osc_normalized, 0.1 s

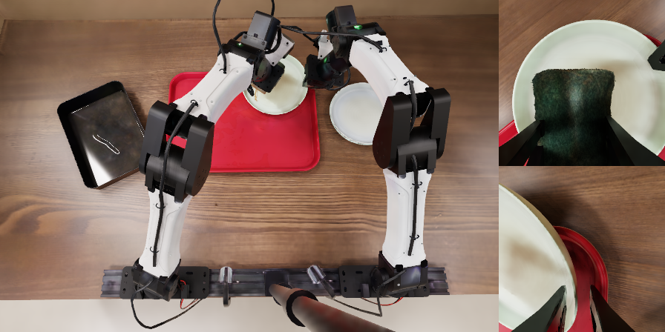R 512 -108 35, 16 31 -94, -3 -95 -32, 20. L 515 7 79, 45 -25 -86, -61 -79 -9, 43. Camera 27 52 806, 31 1 -95, -1 -100 -1

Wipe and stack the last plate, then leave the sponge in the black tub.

[0.000, 0.000, 0.000, 0.000, 0.000, 0.000, 1.00, 0.004, 0.003, -0.019, 0.000, -0.002, 0.005, 0.30]
